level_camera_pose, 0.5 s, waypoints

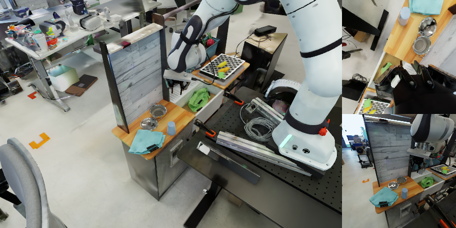R 29 755 935, -5 100 0, -98 -5 18, 41. Camera 898, 0 70 71, 100 0 0
R507689484495600500402495518041

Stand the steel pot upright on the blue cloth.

R491708476494600500400494503041
